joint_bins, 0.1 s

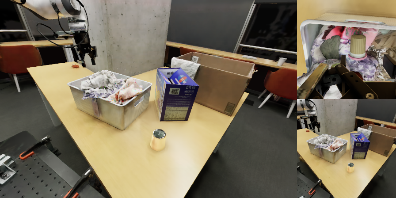R joints 19 48 10 -59 -16 99 112, 690 281 241, -1 -17 -98, 99 13 -3, 64. Camera 255 -383 475, 74 43 -52, 54 -84 7

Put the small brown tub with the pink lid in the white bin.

done
